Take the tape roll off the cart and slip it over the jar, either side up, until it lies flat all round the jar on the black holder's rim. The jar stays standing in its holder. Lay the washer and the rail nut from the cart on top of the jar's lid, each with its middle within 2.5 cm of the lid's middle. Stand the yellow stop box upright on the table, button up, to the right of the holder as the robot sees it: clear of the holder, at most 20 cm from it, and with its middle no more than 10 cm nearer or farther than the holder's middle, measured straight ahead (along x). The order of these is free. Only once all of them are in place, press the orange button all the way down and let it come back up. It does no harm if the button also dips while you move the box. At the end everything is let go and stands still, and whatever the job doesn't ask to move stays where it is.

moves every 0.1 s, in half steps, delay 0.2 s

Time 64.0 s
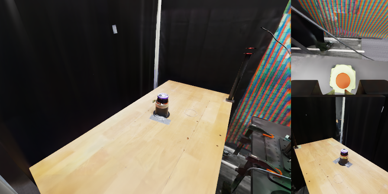C530 R712595350533577554584501446020

R488518490
R487516494
R487516496
R487516496
R487516496
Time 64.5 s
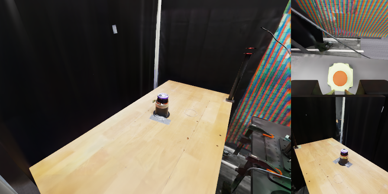C530 R712595348533577554584502445020

R490512497
R497502497
hold
R503496499
R500496500
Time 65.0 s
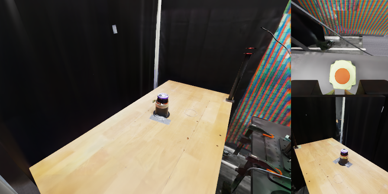C530 R710597348532578554583504445020

hold
hold
hold
hold
R510516509498500499540
R518532516498500499540
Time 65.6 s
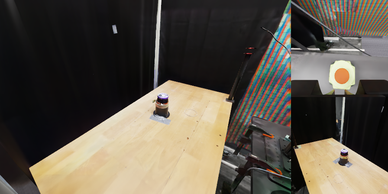C530 R710597348533577554583503445020

R519530514499502497529
R527530515499504497507
R534528513497506497500
R536530513497506497500
R531524510497506497500
